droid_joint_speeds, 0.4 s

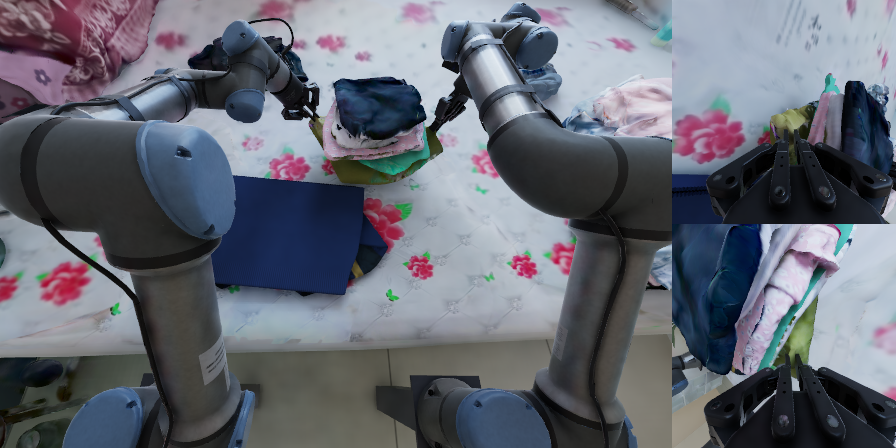R joints -91 -140 -46 -101 115 -38, 738 -338 149, -26 43 -86, 47 -73 -50, 9. L joints -91 -128 -77 -48 62 -33, 771 25 148, 24 -48 -85, 38 -76 53, 10. Camera 75 -22 762, 47 -3 -88, 0 -100 4

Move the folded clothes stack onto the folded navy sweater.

[0.00, 0.04, 0.00, -0.02, 0.00, 0.00, 1.00, 0.01, 0.05, -0.02, 0.00, -0.01, 0.00, 1.00]
